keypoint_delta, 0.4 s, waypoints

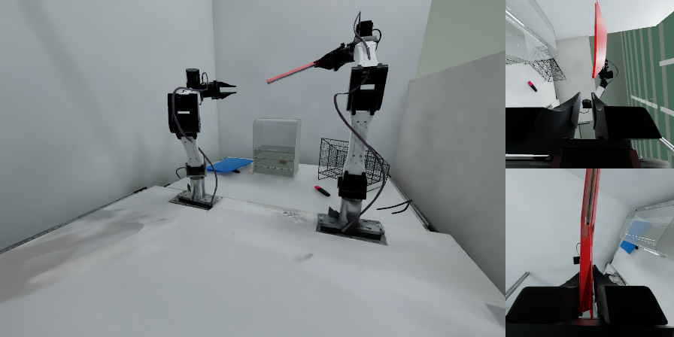R 286 -178 1000, -64 3 77, 34 91 24, 11. L -93 -75 1030, 90 -10 42, -5 -99 -13, 19. Camera 399, 0 29 96, 100 0 0

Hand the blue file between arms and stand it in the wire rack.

R506491475512510510512486510 L490543498502508504498520504
